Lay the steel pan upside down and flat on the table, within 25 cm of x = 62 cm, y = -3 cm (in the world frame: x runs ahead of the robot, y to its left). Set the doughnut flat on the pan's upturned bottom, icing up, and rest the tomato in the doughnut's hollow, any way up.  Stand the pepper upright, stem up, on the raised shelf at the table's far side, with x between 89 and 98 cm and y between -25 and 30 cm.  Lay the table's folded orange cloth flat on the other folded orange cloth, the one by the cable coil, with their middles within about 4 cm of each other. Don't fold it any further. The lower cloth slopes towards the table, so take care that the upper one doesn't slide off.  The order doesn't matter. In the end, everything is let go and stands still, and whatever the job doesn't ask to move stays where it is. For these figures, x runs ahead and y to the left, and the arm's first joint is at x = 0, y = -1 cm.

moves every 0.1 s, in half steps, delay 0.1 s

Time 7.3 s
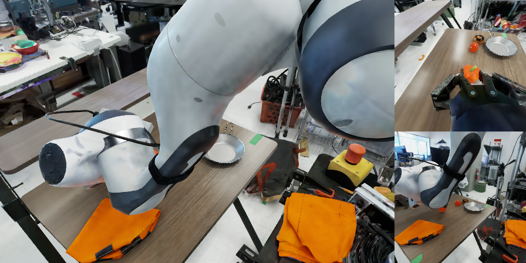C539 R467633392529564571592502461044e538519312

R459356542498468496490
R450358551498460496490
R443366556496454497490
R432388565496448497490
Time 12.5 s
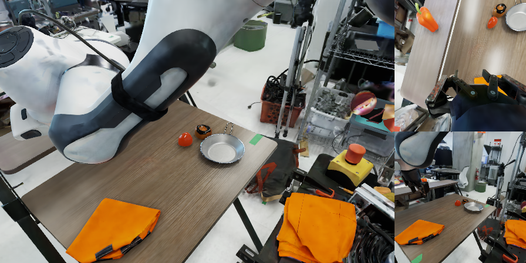C539 R440613371500591541590518460075e544503315

R565542348461560509500
R563540349461560509500
R560538357463556511500
R553534366465552513500
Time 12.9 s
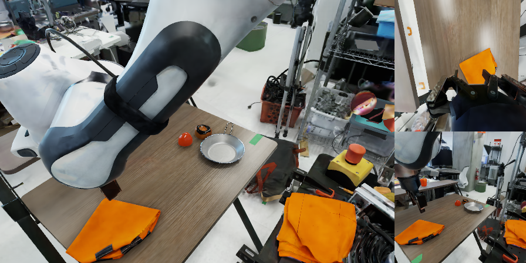C539 R448622349505598521571511430075e546499313

R548526385471544512500
R544520402475538509500
R535508425481528509500
R527500440485520506500
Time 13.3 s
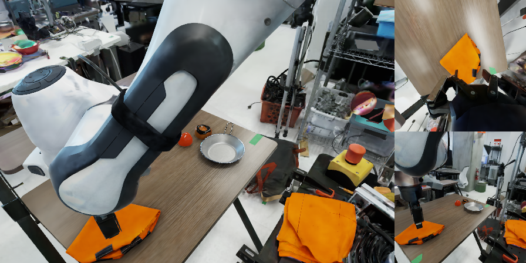C539 R453629333502600505552503415075e547496313

R519492461491510505500
R513486474494504503500
R510484481
R508482483
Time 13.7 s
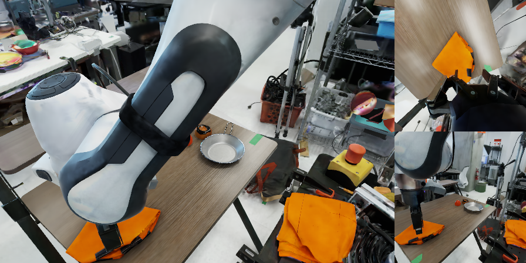C539 R455631330501600501546501411075e548495313

R506484483
R506484483
R504486485
R505490491
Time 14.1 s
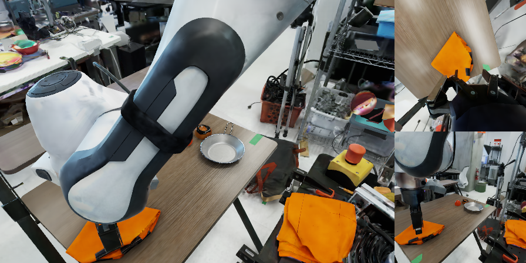C539 R455630328501600500546500411075e549494313

R504496498
hold
hold
R498504502
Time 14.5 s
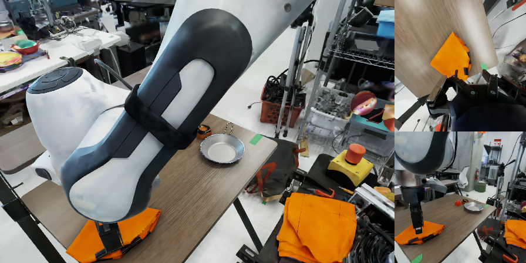C539 R456628327500600500546500411075e550493313

R496502502
R496502502
R496502502
R496502502
R496502502
R496502501
R496502501
R498514500500500500469
R500528500500500500469
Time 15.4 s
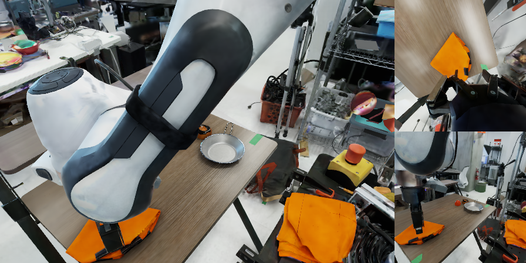C539 R456629327500600500546500411073e550493313

R502554498500500500473
R506576497500498500483
R506584497500498500493
R506584499
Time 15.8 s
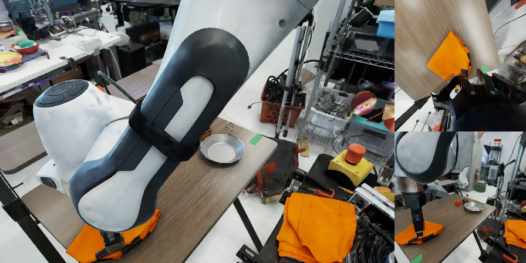C539 R457634326500600499547499412044e548495314

R502568502
R499552504
R493530507
R489516507
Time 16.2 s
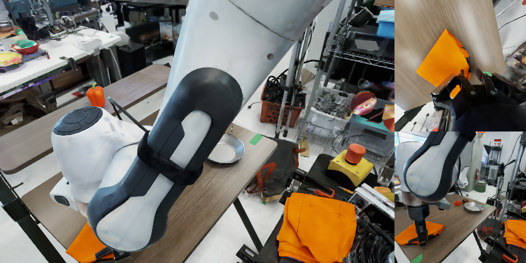C539 R459644325500600498548499412043e546500315

R491512507
R493512507
R493512505
R493512505
R493512505
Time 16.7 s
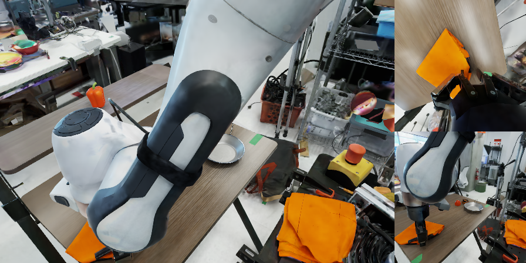C539 R459644326500600499547499412043e545501315

R494512503
R498510502
R500510500
R502508500
